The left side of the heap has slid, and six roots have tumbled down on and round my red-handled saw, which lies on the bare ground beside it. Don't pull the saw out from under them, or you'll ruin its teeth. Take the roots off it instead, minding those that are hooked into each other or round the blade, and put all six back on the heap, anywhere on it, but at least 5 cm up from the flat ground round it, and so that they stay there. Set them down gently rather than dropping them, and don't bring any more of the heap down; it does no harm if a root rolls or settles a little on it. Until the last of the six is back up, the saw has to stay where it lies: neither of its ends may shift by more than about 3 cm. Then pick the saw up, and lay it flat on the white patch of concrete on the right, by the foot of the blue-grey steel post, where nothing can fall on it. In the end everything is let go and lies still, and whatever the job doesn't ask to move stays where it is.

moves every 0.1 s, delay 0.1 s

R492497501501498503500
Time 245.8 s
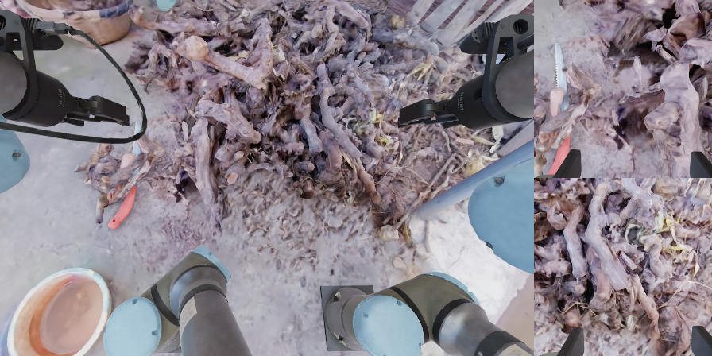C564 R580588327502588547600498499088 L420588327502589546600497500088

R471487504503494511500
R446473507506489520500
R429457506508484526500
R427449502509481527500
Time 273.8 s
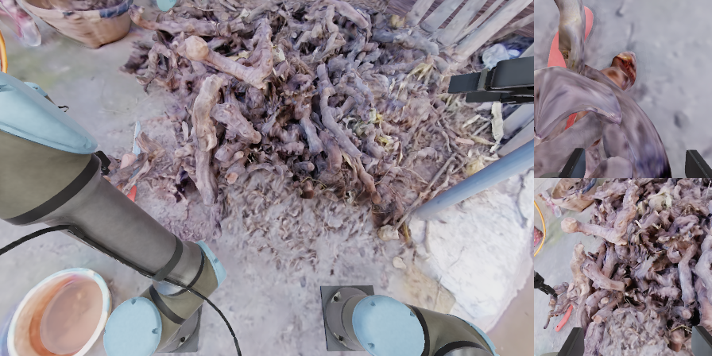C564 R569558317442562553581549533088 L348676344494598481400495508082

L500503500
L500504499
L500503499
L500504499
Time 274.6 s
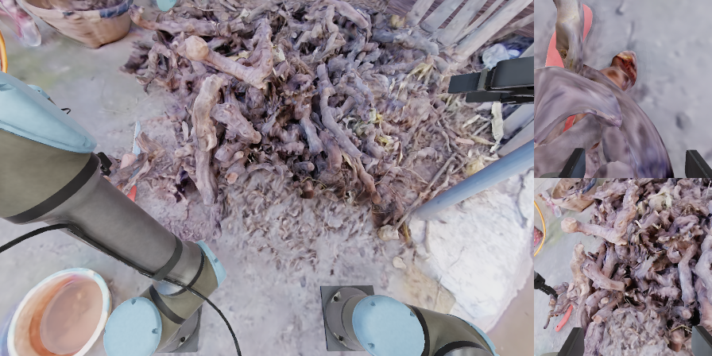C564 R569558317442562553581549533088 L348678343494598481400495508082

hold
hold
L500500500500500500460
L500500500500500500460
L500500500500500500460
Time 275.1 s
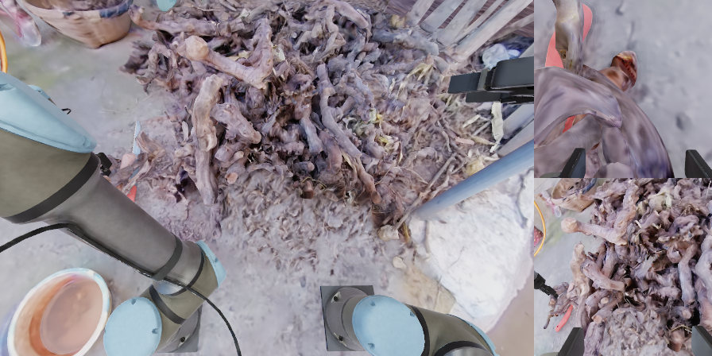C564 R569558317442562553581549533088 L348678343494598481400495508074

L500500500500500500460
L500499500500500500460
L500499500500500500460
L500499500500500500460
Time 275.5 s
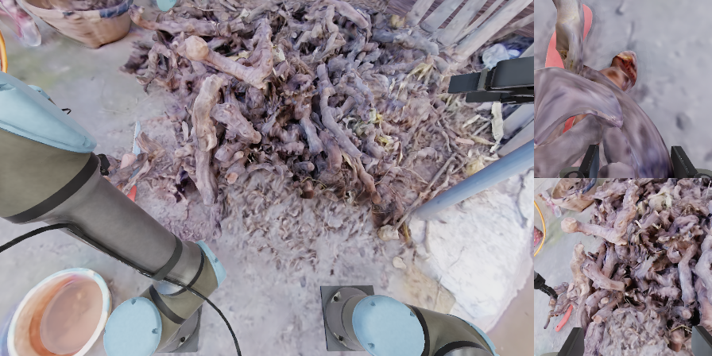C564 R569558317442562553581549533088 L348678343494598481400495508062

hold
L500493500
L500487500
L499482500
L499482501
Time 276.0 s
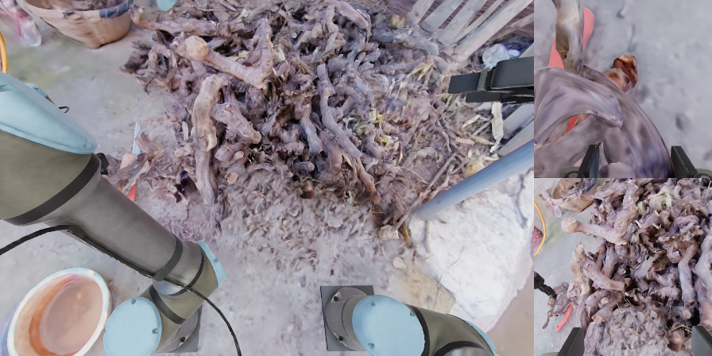C564 R569558317442562553581549533088 L348676343494598481400496508062

L499482501
L499482501
L499482501
L499483501
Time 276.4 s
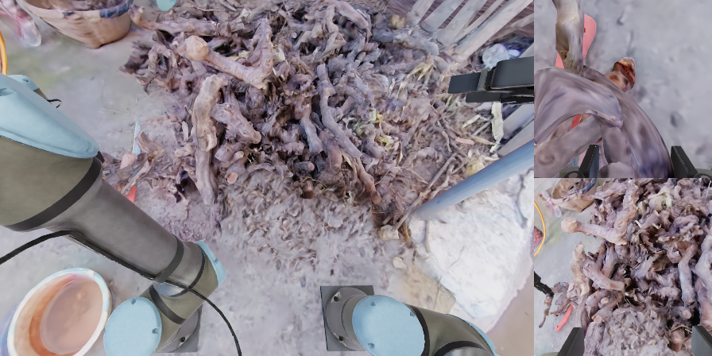C564 R569558317442562553581549533088 L348670343494598481400496508062

L499489501
L500495501
L500498500
L500498500
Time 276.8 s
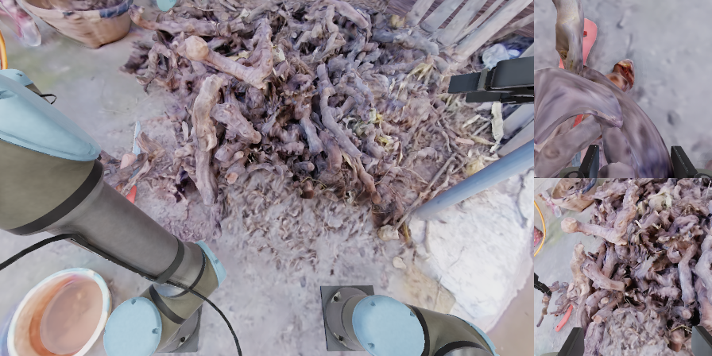C564 R569558317442562553581549533088 L348667343494598481400496508062

L499499500
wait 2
L502498501
L507493503501504500490
L515484506501510500490
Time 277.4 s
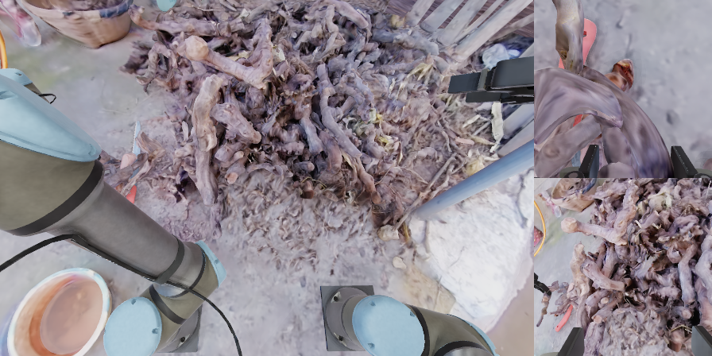C564 R569558317442562553581549533088 L348666343494598481400495508062

L524475509503516500490
L533468511503520499490
L541462511504524499490
L548456511504529500490
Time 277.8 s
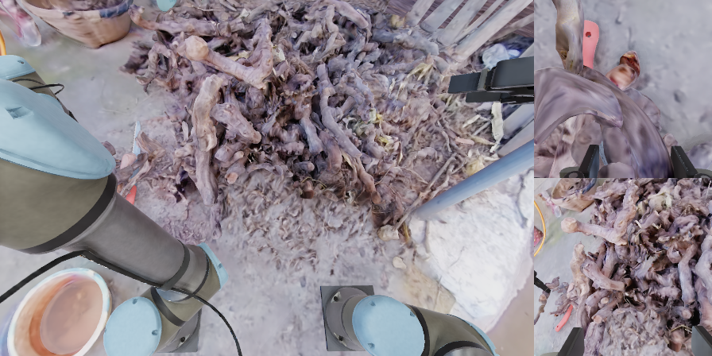C564 R569558317442562553581549533088 L357657346491599486404495528062

L555453509504532500490
L560450506504535500490
L565449502505537501490
L568449497505539502490
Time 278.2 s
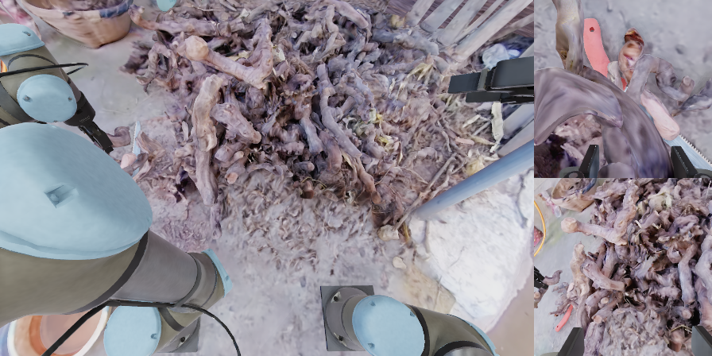C564 R569558317442562553581549533088 L378639349487599496424493565062

L571451492505540502490
L572452487505541502490
L572455482505541503490
L570458477505541504490
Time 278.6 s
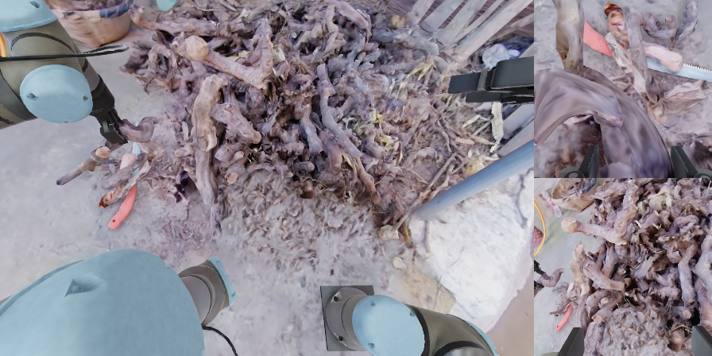C564 R569558317442562553581549533088 L403621346486598510466486593062

L567462473505540505490
L563465470505539505490
L559470468505537505490
L554474468504534505490
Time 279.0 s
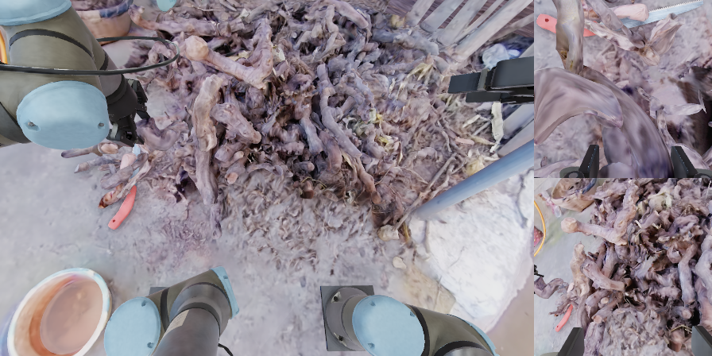C564 R569558317442562553581549533088 L428607336488597523517479596062

L547478468504531505490
L540482470504528505490
L533486473504524505490
L527490477503519504490
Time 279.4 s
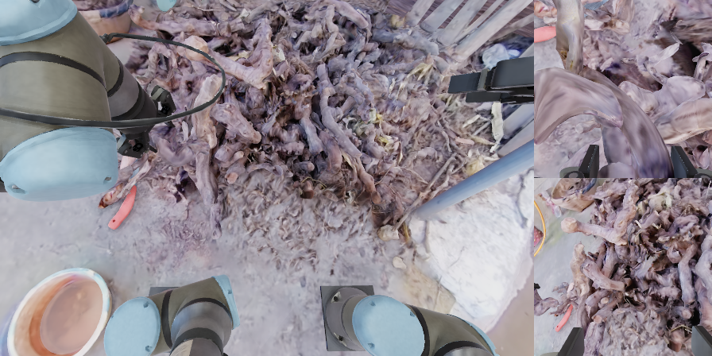C564 R569558317442562553581549533088 L446598323493594533557476579062

L520493483502514503490
L512497489501508501490
L505499495501504500490
hold
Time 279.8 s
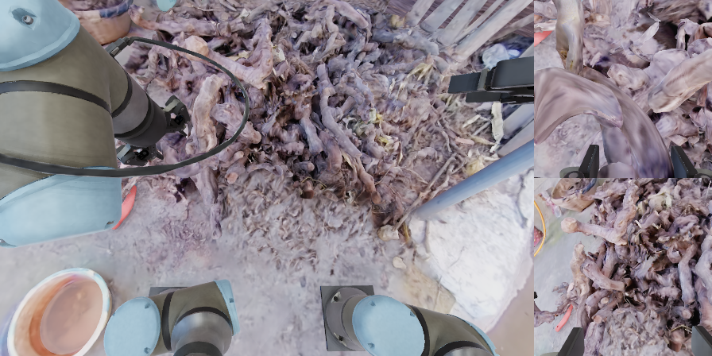C564 R569558317442562553581549533088 L451596319495593536567476570062

hold
hold
hold
L504500503500502501490
L514498510499510501490
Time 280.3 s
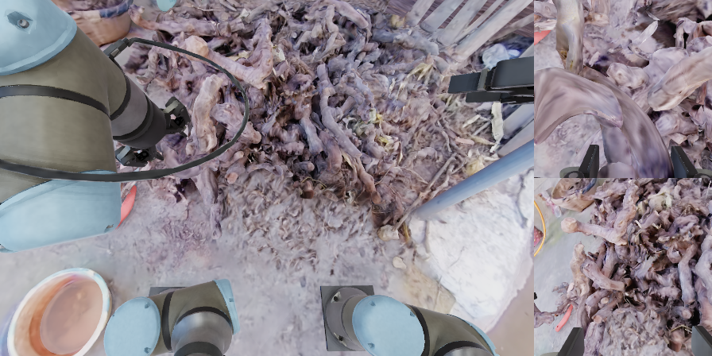C564 R569558317442562553581549533088 L451596319496593536568476570062

L528496520499521502490
L544494528499531503490
L559496532500539504490
L571498532500544504490
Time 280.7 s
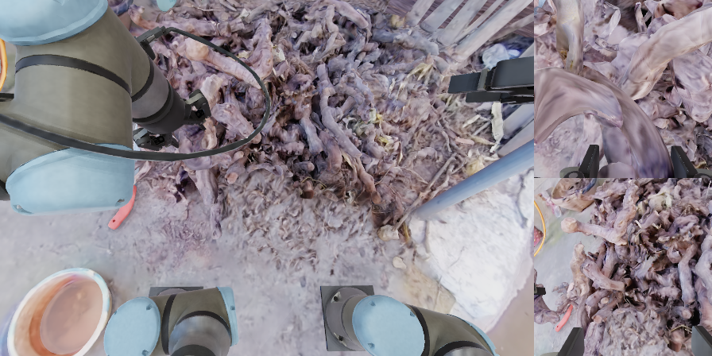C564 R569558317442562553581549533088 L463595326503593535585479548062

L579501530501546504490
L583503524501545504490
L582506518502542504490
L575507511502537503490
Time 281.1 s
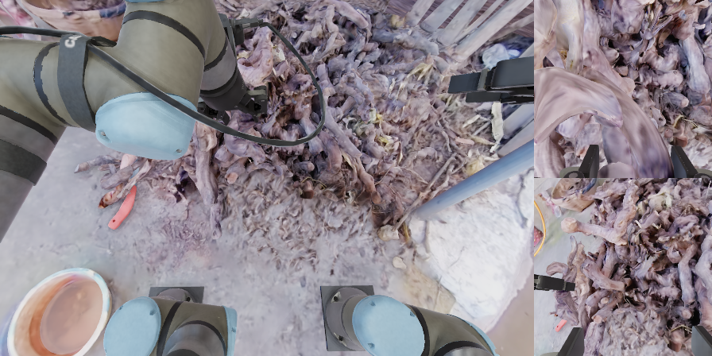C564 R569558317442562553581549533088 L491596336517594530598484493062

L561507506502529502490
L539505502501518501490
L517502501500508500490
L504500500
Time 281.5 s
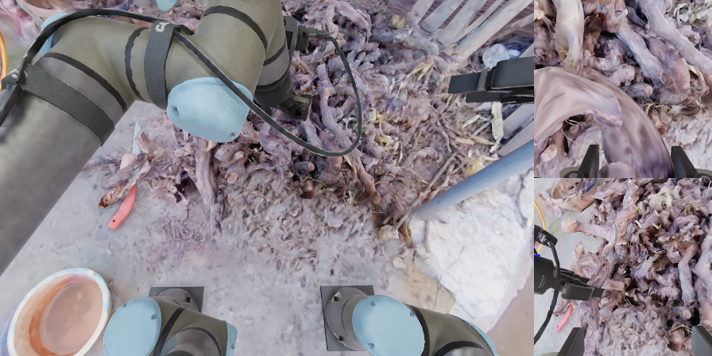C564 R569558317442562553581549533088 L512598338525594525591487460062

hold
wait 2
L500500501
L502502503501503501490
L505505506501507501490
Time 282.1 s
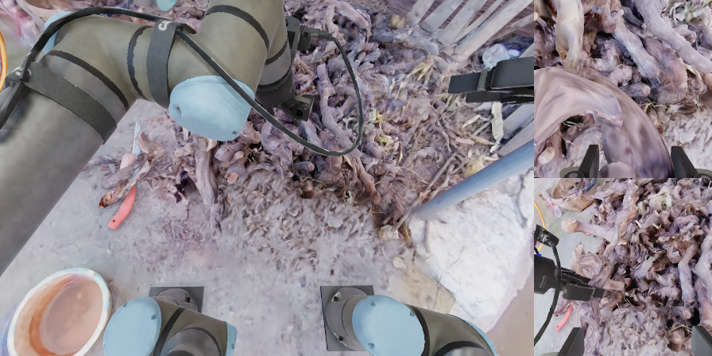C564 R569558317442562553581549533088 L512598338525594524591486460062

L508508510502512502490
L510510513501515502490
L512513516502518502490
L514515518502521502490
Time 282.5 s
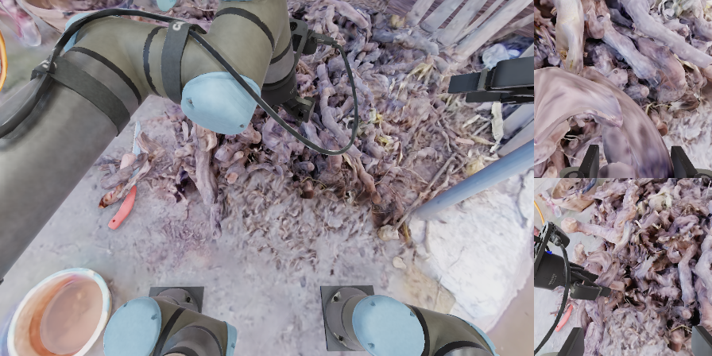C564 R569558317442562553581549533088 L515602342526594522584489446062

L515518520503524502490
L516520522503526503490
L517523522504527503490
L518525523504529502490
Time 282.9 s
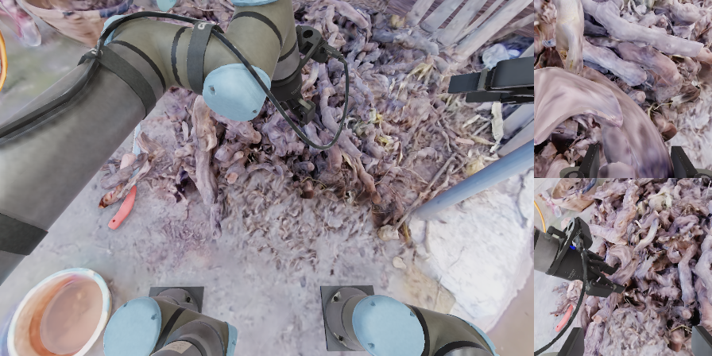C564 R569558317442562553581549533088 L520608349529594517564494423062

L519527522505530501490
L519529522505530501490
L518530522505529501490
L518531521505530501490
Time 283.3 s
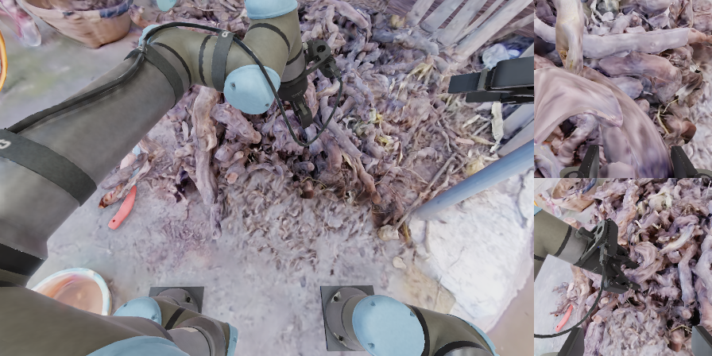C564 R569558317442562553581549533088 L527619357533594510530500405062

L518531520505529500490
L517531518506528500490
L516530517505526499490
L514528515505525499490
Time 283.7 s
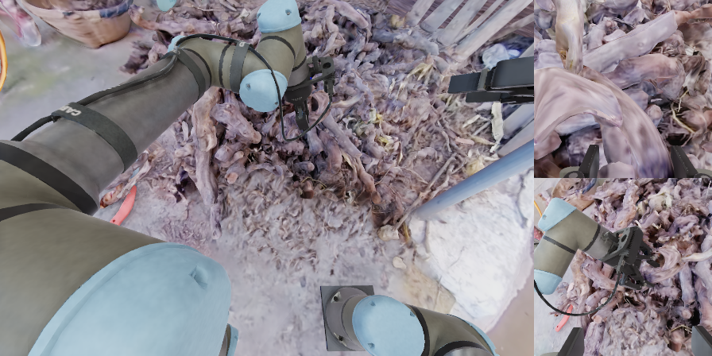C564 R569558317442562553581549533088 L533630364535594504494507400062

L513526513505523499490
L511524512505520499490
L510521510504517499490
L508518508503514499490
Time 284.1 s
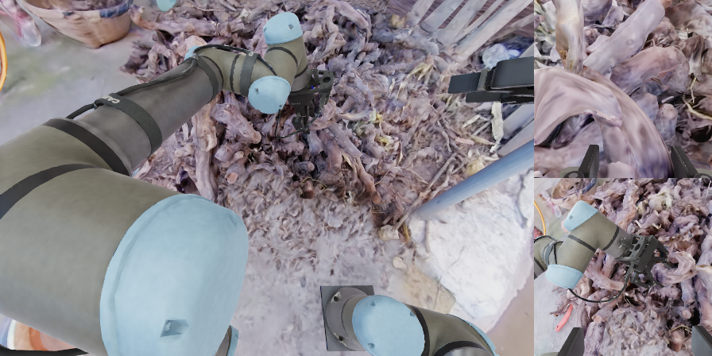C564 R569558317442562553581549533088 L537639369537593500466513407062

L506513505502510499490
L504508503501506499490
L503503502
L501501501
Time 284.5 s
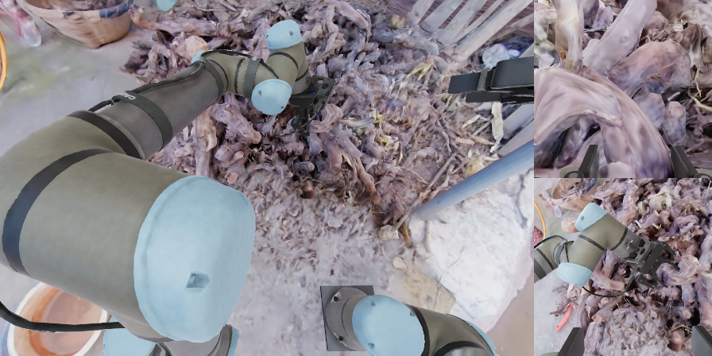C564 R569558317442562553581549533088 L539644371538592497455516412062

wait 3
L500504500
L500507500
L500510499
L500509499
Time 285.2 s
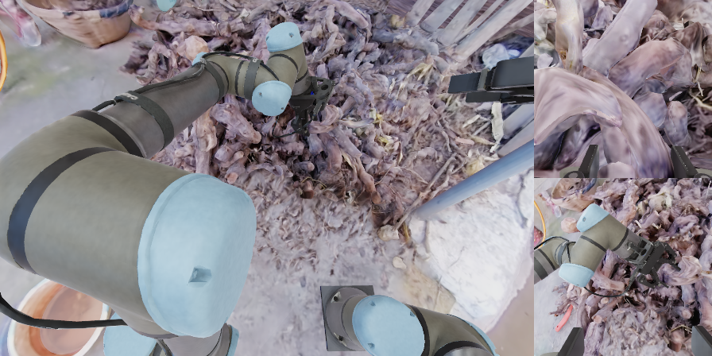C564 R569558317442562553581549533088 L540645371538592497455516412062

L500508500
L500507500
L500506500
L500506499
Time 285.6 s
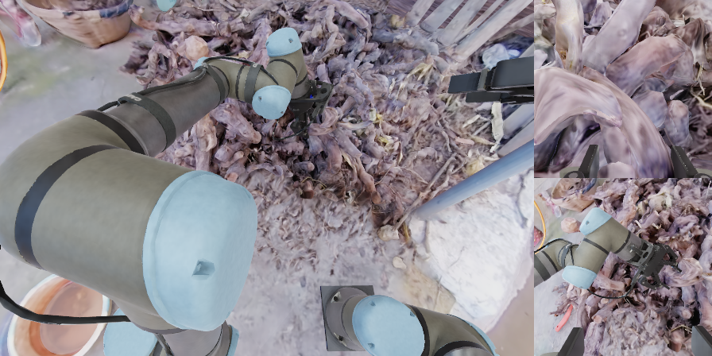C564 R569558317442562553581549533088 L539648371538592497455516412062

L500505500
L500505499
L500504500
L500504499
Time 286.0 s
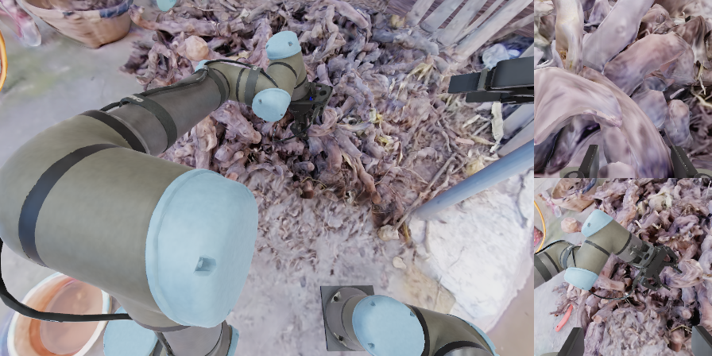C564 R569558317442562553581549533088 L539649371538592497455516412062

L500504500
L500504500
L500504500
L500504499
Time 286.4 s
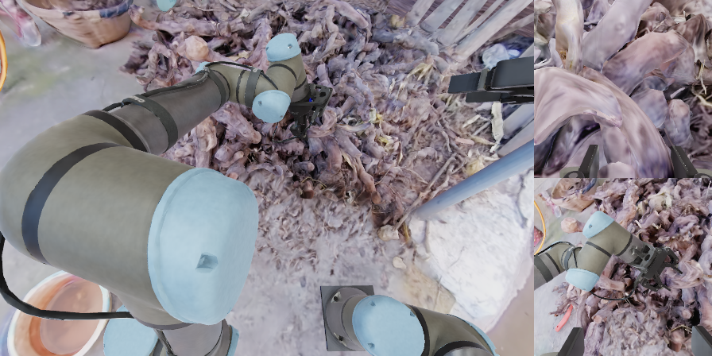C564 R569558317442562553581549533088 L539650371538592497455516412062

L500504499
L500503500
L500503500
L500503500
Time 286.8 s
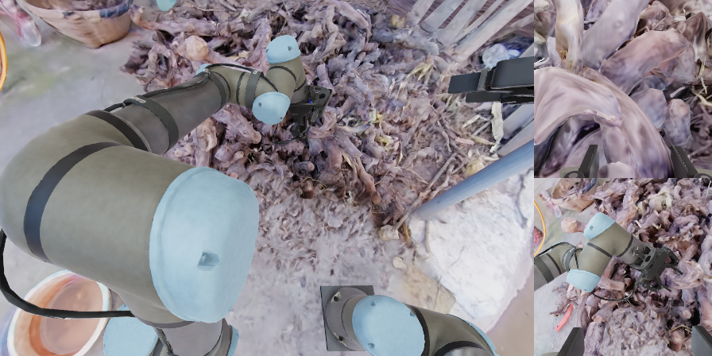C564 R569558317442562553581549533088 L539652371538592497455516412062

L500504500
L500504500
L500503500
hold
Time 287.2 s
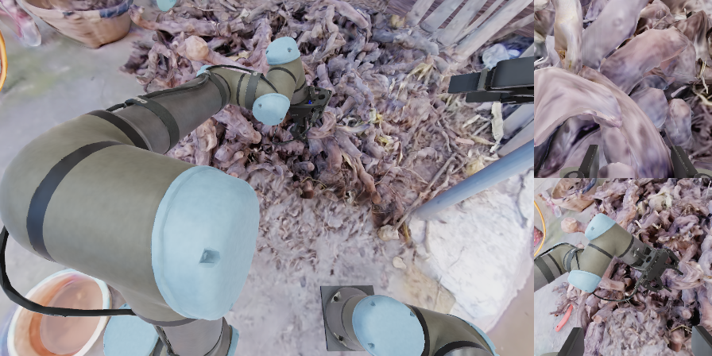C564 R569558317442562553581549533088 L540652371538592497455516412062

hold
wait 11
L499501499500500501524
L499501499500500501524
L499501499500500501524
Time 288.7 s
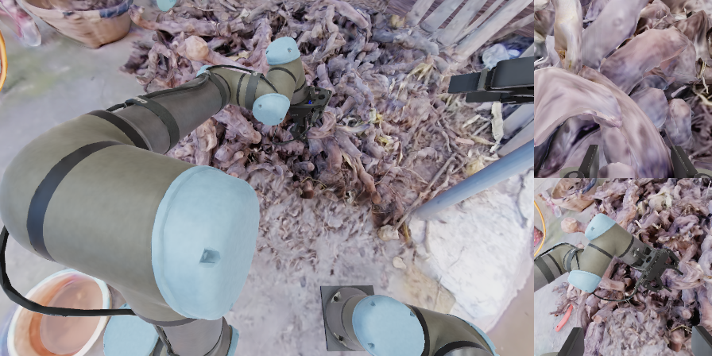C564 R569558317442562553581549533088 L539652371538593497455516412064

L500500499500500500519
L498495500500500500507
L496489500
L494483501
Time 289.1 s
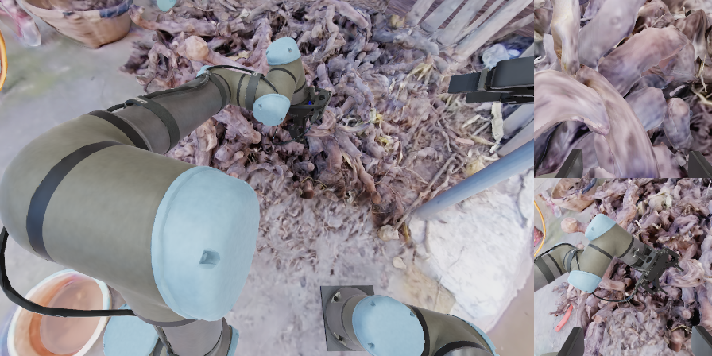C564 R569558317442562553581549533088 L539652371537593497455515412086

L493482501
L493482501
L494483501
L496488502
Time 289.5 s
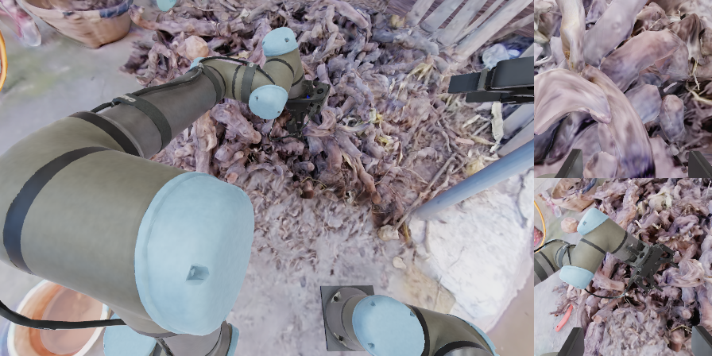C564 R569558317442562553581549533088 L536646371537593497455515412086

L498494502
L499498501
hold
hold
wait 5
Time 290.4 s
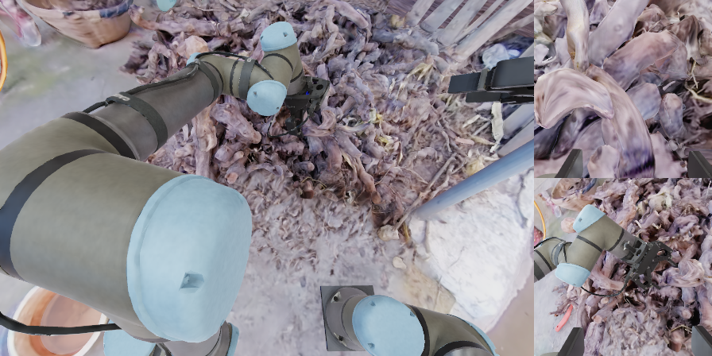C564 R569558317442562553581549533088 L536644371537593497455516412086

L493492500
L475471498502497502500
L449444494504492504500
L427421485506488506500
L413411473506486507500
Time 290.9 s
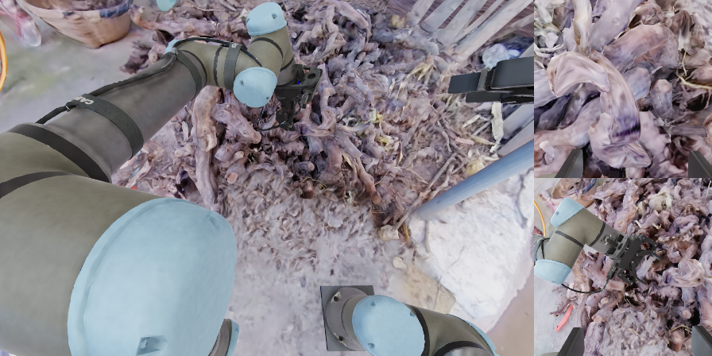C564 R569558317442562553581549533088 L520627369533594504462518409086

L409410459506486508500
L413418449506485509500
L425432445505487508500
L443450450504489506500
